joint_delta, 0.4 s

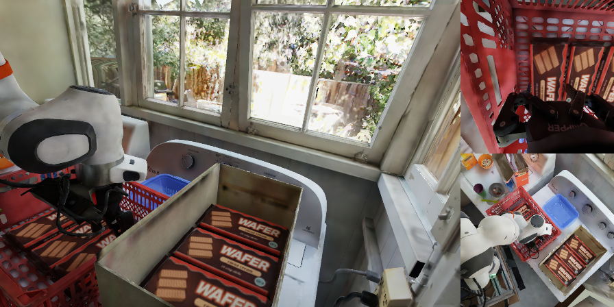R joints 5 4 5 -159 0 164 -6, 377 67 63, -1 1 -100, -25 97 1, 87. Camera 240 -392 482, 70 60 -38, 68 -73 11

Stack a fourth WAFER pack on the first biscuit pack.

R503510496509480500512501
